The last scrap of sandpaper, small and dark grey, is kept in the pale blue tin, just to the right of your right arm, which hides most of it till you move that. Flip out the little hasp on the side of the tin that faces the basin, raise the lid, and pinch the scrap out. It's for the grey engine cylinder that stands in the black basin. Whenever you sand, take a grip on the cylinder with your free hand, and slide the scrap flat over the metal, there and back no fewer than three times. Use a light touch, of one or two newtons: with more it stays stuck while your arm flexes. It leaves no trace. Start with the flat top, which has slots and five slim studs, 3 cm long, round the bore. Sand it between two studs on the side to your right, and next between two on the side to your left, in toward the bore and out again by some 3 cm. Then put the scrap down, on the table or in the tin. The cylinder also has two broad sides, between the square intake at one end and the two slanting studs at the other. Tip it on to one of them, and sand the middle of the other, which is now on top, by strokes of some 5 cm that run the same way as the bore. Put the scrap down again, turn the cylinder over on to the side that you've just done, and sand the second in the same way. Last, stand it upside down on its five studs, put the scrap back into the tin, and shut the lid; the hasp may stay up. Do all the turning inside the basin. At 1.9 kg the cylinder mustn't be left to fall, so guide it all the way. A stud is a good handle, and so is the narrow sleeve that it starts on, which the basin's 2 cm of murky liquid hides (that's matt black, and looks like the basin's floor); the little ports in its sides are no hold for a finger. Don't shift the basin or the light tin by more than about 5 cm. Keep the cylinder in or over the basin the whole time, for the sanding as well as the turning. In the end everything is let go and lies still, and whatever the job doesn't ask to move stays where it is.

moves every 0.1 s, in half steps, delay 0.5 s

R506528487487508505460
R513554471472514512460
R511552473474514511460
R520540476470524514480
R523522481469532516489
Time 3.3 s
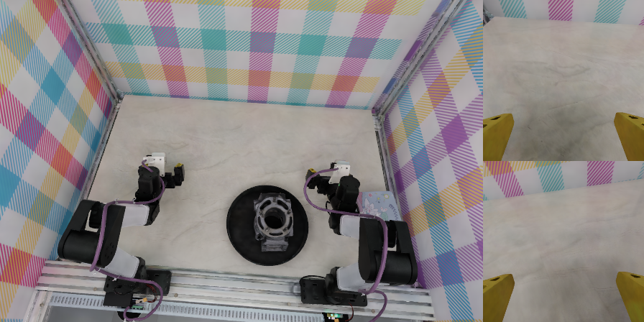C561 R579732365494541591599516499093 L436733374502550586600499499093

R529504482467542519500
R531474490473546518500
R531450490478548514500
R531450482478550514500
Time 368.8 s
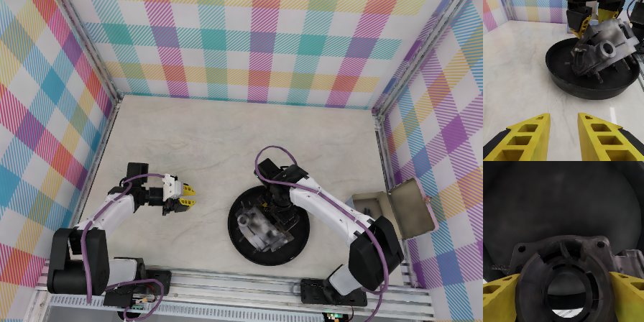C561 R531724322498600500561501421074 L469717334591540512512502401023

R487496505502500508490
R489498506501500506490
R491498508
R493500507
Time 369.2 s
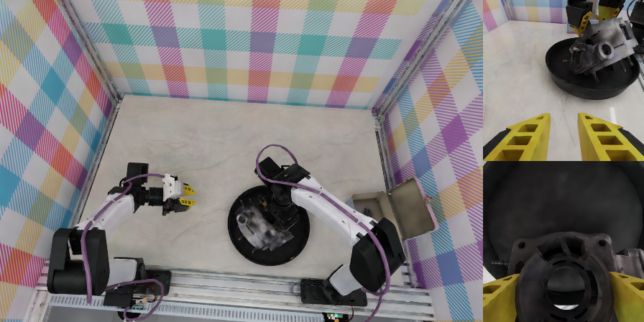C561 R530722322496600501561503421074 L469717334591540512512502401023

R495502507
R497502505
R497502505
R497502505
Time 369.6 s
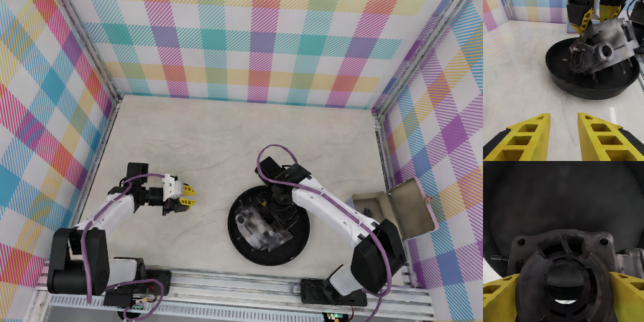C561 R529722321493600500561504421074 L469717334591540512512502401023

R499502504
hold
hold
hold
hold
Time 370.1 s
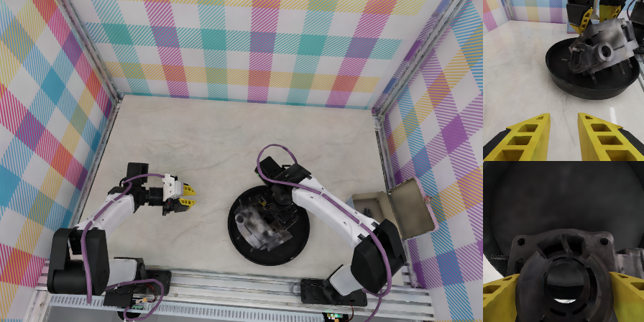C561 R528721322493600501561505421074 L469717334591540512512502401023

R502496500
R504488499
R504484501
R507480503
R511480502
R515480501
R516482501
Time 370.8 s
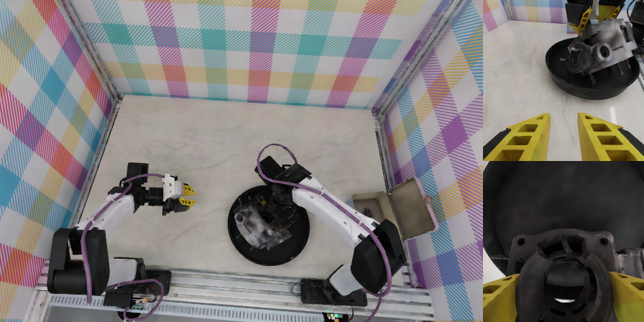C561 R528721322492600502561506421074 L469717334591540512512502401023

R516484499
R512488498
R507494495
R504496491
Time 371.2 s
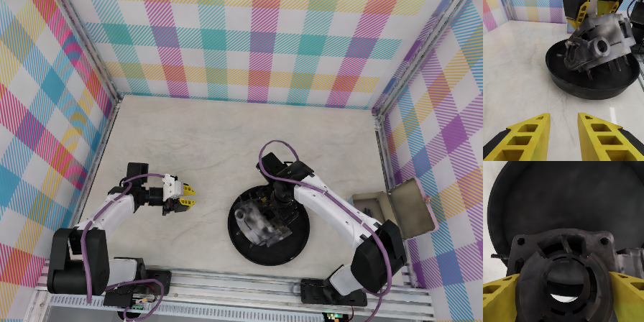C561 R529719324491600503560508420074 L469717334591540512512502401023

R502498491
R502498491
R503498493
R501498494
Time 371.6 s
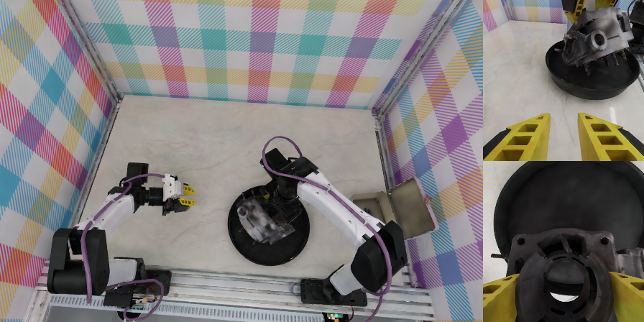C561 R531716325491600503560507420074 L469717334591540512512502401023

R501500494
R499502496
hold
hold
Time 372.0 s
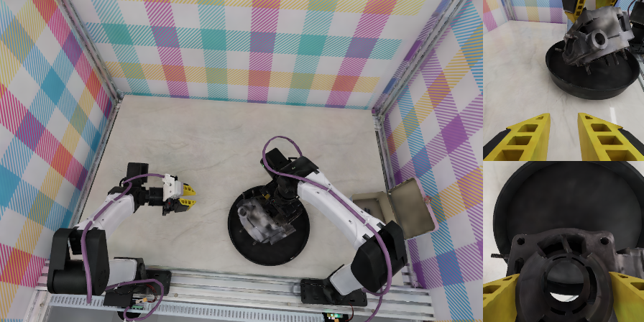C561 R531716325492600502560507420074 L469717334591540512512502401023

R506500501505500493490
R513496506509502484490
R518494511516502479490
R518490511519500474490
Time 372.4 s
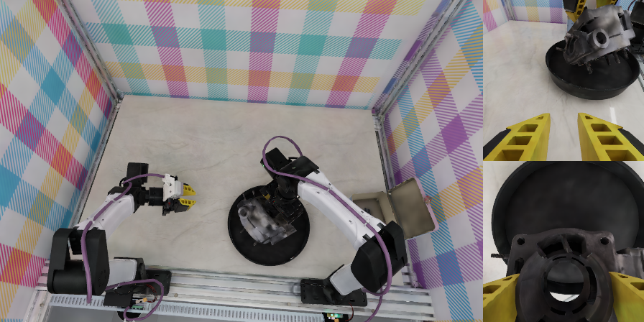C561 R531716325492600502560506421074 L469717334591540512512502401023

R519488513525502471490
R521484516528502468490
R522480518535502463490
R525476522541502459490
R525474524547500456490
R526472528552500453490
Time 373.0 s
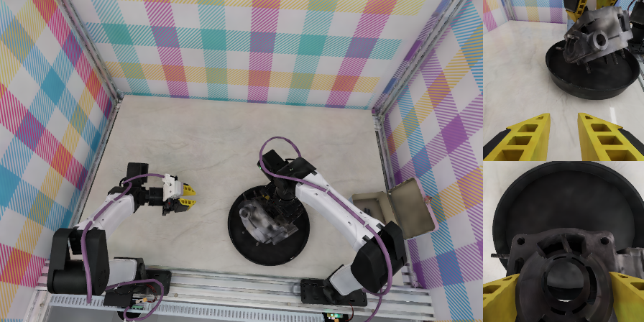C561 R532716325499600506563505422074 L469717334591540512512502401023

R528476531556500450490
R531478533557498448490
R535484534557498446490
R539492535556498444490
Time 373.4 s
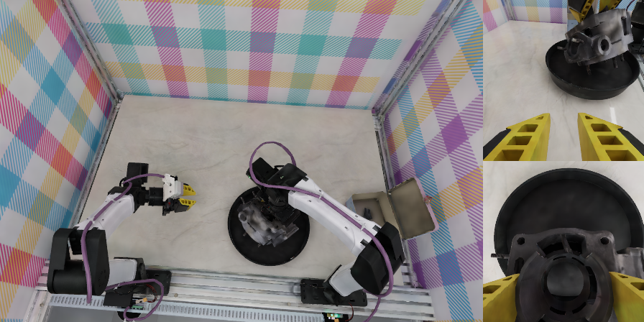C561 R530715323509598515567505426074 L469717334591540512512502401023

R544500536556498442490
R548504539554498443490
R555502542550500445490
R556498546551500447490
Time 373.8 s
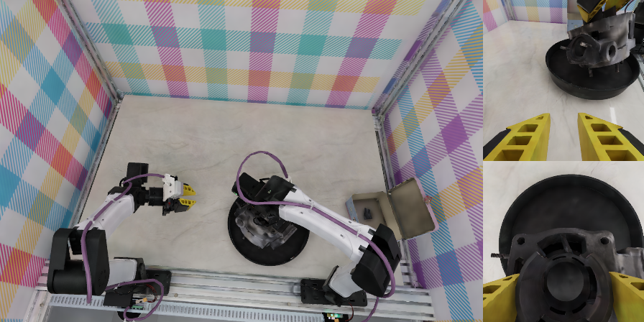C561 R527713321517595528572507431074 L469717334591540512512502401023

R557492550553498447490
R554492549553496447490
R554494547549494448490
R556490548547494450490
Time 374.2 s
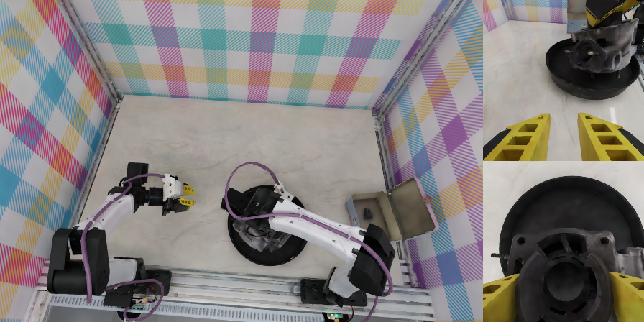C561 R524715318523591535575506434074 L469717334591540512512502401023

R557486552546494452490
R559486552546494452490
R559486552546496452490
R559486552546496452490
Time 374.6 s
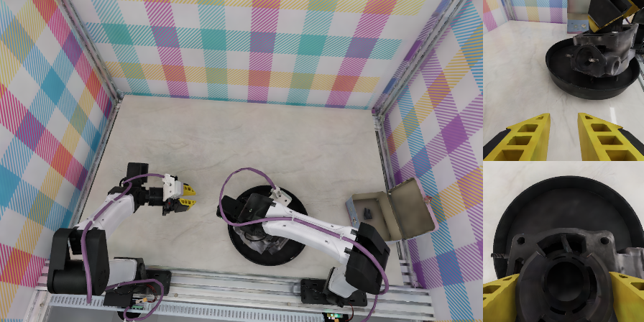C561 R524717317527588538575505435074 L469717334591540512512502401023

R559486552544496453490
R559486552542494453490
R557486550538494456490
R549484543533494461490
R540484537528494466490
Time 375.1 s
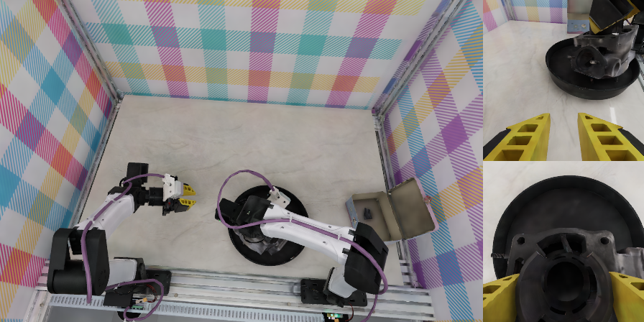C561 R523717317528587540576505435074 L469717334591540512512502401023

R532482530521496473490
R528482527518496478490
R523482524517496480490
R523482522515496483490
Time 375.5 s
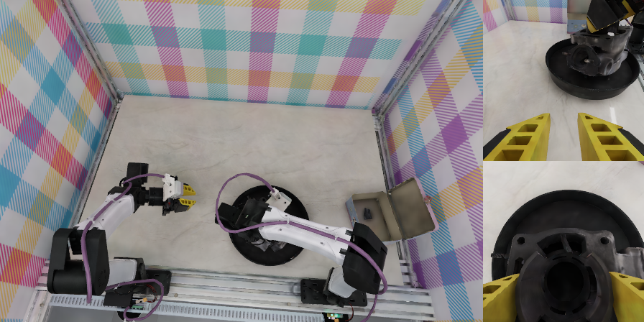C561 R526718319534582547577505436074 L469717334591540512512502401023

R521480522515496483490
R518480519513496485490
R514480518512496489490
R509480515511498492490
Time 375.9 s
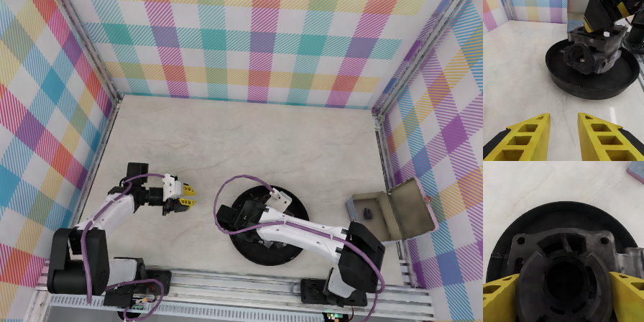C561 R528718320538578550577504436074 L469717334591540512512502401023

R507480513509498494490
R504480511509498496490
R502480512509498496490
R502480510508498498490
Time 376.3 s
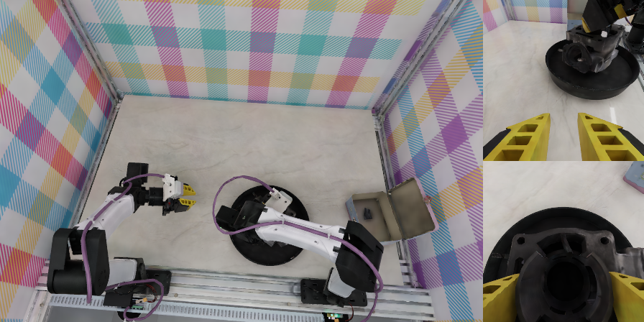C561 R529718321541575552577502437074 L469717334591540512512502401023

R502480510508498498490
R500480510508498498490
R500482510510498500490
R498482511510498500490
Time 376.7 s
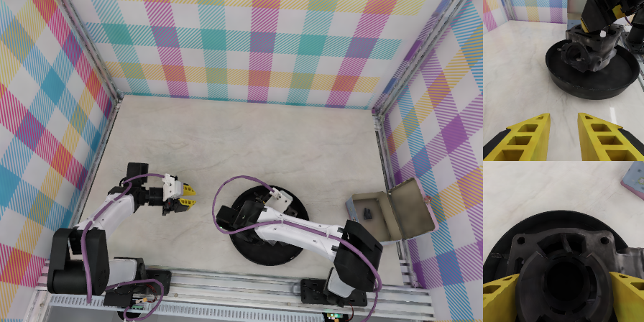C561 R530719322543574552577500437074 L469717334591540512512502401023

R496482511510498500490
R496482511510498500490
R496482511510498500490
R496482511510498500490
R498488509508498500490
